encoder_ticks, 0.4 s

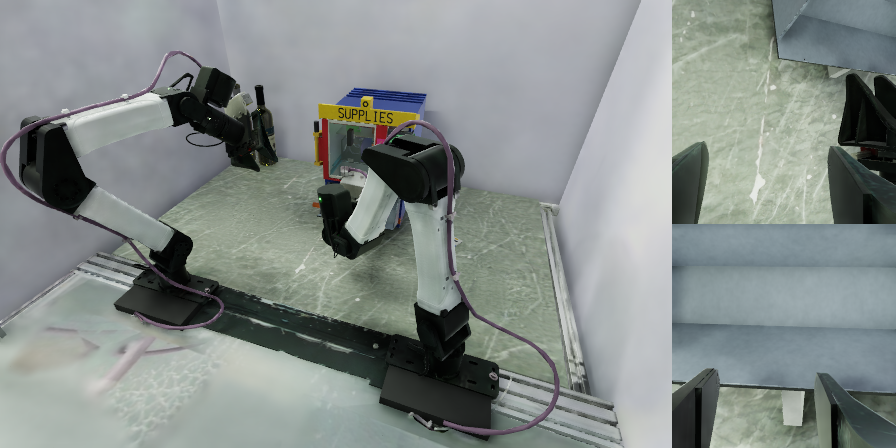R joints 60 107 37 57 51 15, 318 -17 99, 98 12 -14, 11 -99 -9, 43. L joints -16 56 57 -40 5 -38, 266 193 239, 72 -29 -63, 10 -85 52, 56. Camera -447 -266 627, 77 29 -58, 35 -94 0
2725,3264,2465,2702,2631,2222,43,1862,2690,2697,1592,2099,1621,56

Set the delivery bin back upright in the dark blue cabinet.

2758,3335,2459,2736,2680,2237,42,1862,2690,2697,1592,2099,1621,56
